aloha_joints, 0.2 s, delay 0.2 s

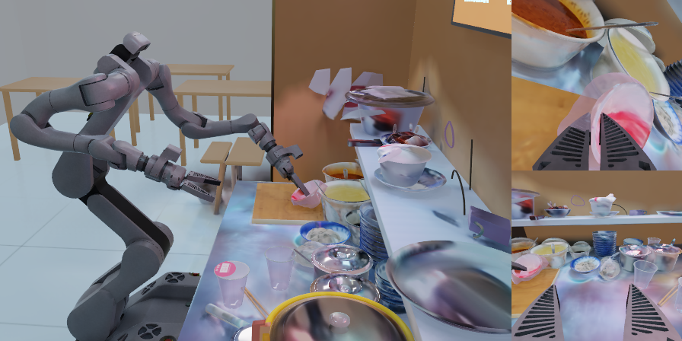R joints -127 4 7 -163 6 -17 7, 343 -244 216, 93 3 -36, 2 -100 -4, 119. L joints 35 26 9 -91 -80 53 24, 652 132 58, 63 -43 -65, 1 -83 56, 16. Camera 656 -1757 849, -11 93 -34, 99 11 0
[0.618, 0.453, 0.165, -1.591, -1.393, 0.928, 0.413, 0.13, -2.219, 0.062, 0.128, -2.846, 0.104, -0.299, 0.115, 0.99]

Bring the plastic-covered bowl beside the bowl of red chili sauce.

[0.717, 0.523, 0.052, -1.711, -1.491, 1.000, 0.443, 0.00, -2.219, 0.062, 0.128, -2.846, 0.104, -0.299, 0.115, 0.99]
